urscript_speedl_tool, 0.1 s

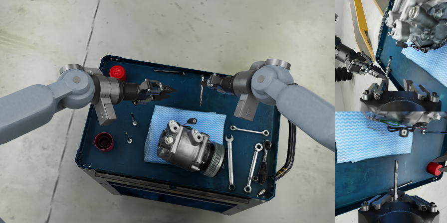R 109 1037 450, -47 80 36, -83 -54 12, 7. L 9 1001 404, 80 57 20, -54 82 -17, 33. Camera 1160, 0 94 33, 100 0 0

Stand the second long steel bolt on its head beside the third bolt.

speedl(in_tool([-0.002, 0.038, 0.006, -0.08, 0.00, 0.00]), a=5) # right
rq_move(255) # right
speedl(in_tool([0.005, -0.007, 0.028, 0.00, -0.02, 0.20]), a=5) # left
rq_move(173) # left
